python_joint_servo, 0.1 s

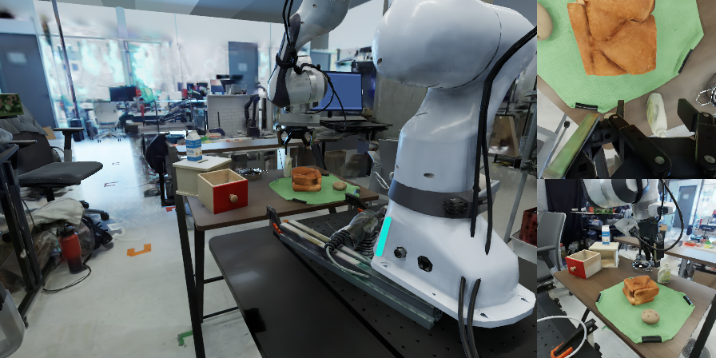R joints 4 31 -11 -116 -1 161 23, 654 -80 119, 22 -10 -97, 44 90 0, 68. Camera -311 396 350, 89 -34 -30, -35 -94 0
arm.servo_j([0.073, 0.538, -0.186, -2.031, -0.024, 2.812, 0.401])
arm.gripper.move(0.068)

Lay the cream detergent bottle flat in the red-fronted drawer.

arm.servo_j([0.216, 0.618, -0.323, -1.991, -0.089, 2.938, 0.570])
